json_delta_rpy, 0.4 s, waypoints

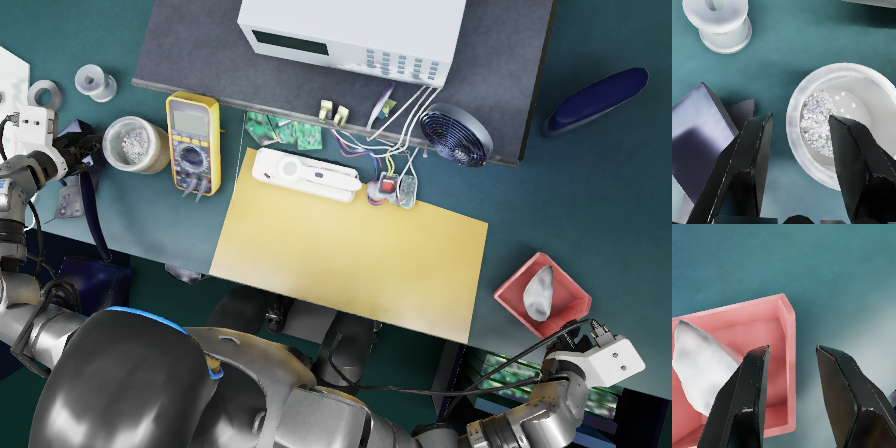R 154 -479 99, 57 -36 -74, -67 -73 -16, 27. L 278 395 111, 65 -5 -76, 5 -99 11, 32. Camera 183 -153 876, 6 11 -99, 24 -97 -9

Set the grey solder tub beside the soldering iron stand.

{"right": {"position": {"x": 0.0, "y": -0.1, "z": -0.2}}, "left": {"position": {"x": 0.1, "y": 1.3, "z": 2.4}, "rotation": {"roll": -0.4, "pitch": -0.5, "yaw": 0.3}, "grip": 0.40}}
